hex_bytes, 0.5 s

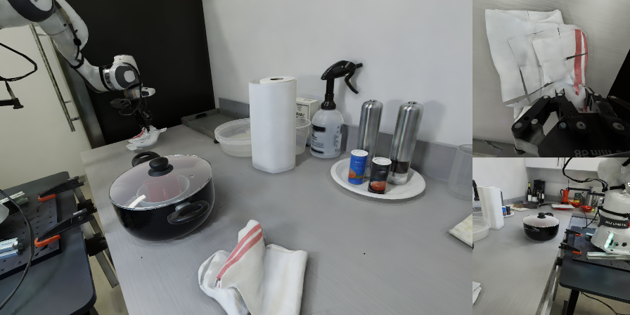R -476 344 1097, 2 100 2, -73 0 68, 34. Camera 387, -4 43 90, 100 9 0

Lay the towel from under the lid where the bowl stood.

7FE8067FE7F57F080C3A7
